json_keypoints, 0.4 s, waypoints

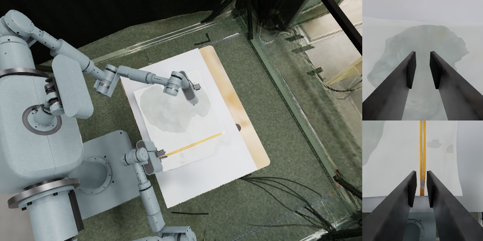R 311 -125 39, 42 0 -91, -1 -100 -1, 18. L 583 107 69, 29 -1 -96, -2 -100 0, 25. Camera 348 -292 1168, 10 26 -96, 92 -39 -1
{"right": {"points": [261.2, -125.1, 147.6, 311.6, -106.1, 38.7, 311.1, -144.3, 38.5]}, "left": {"points": [548.4, 107.9, 183.7, 583.0, 84.6, 68.9, 583.7, 129.8, 68.9]}}

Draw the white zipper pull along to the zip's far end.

{"right": {"points": [262.2, -125.6, 144.0, 312.9, -106.3, 35.3, 312.5, -144.0, 35.0]}, "left": {"points": [547.1, 108.9, 174.5, 581.9, 86.1, 59.8, 582.8, 130.2, 59.8]}}
